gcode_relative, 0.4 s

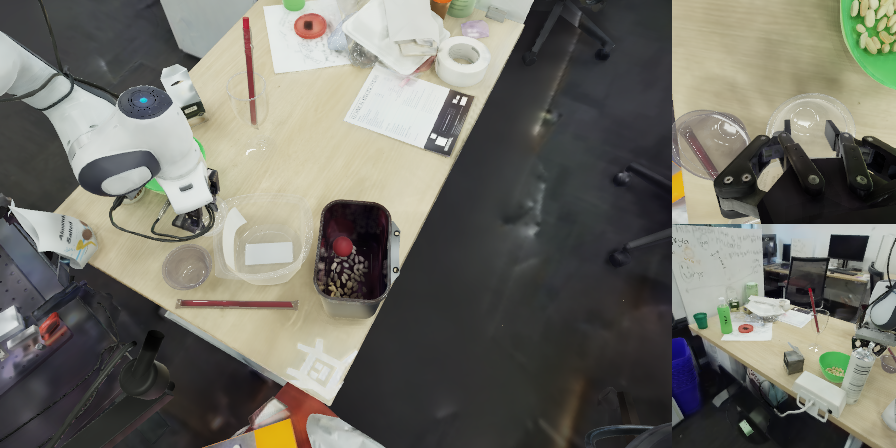R 470 -150 40, -1 0 -100, 93 37 -1, 47. Camera 331 -630 845, 34 30 -89, 67 -75 1

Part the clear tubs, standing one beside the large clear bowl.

G91 G1 X-0.1 Y-0.5 Z0.2 A0.2 B0.3 C0.3 S57.8
